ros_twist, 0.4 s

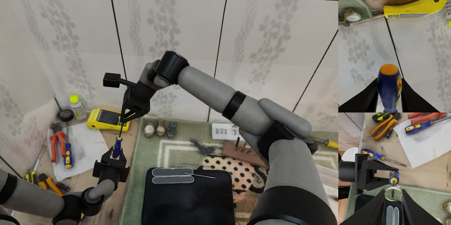R 430 105 263, -25 57 -78, 97 10 -24, 21. L 394 143 132, 98 2 -20, 4 96 28, 28. Camera -8 -35 792, 66 1 -75, 3 -100 1

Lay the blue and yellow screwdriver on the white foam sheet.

right_twist: {linear: {x: -0.043, y: -0.123, z: 0.003}, angular: {x: 0.00, y: 0.00, z: 0.00}}
right_gripper: {position: 0.017}
left_twist: {linear: {x: 0.015, y: 0.036, z: -0.024}, angular: {x: -0.14, y: 0.33, z: 0.17}}
left_gripper: {position: 0.000}
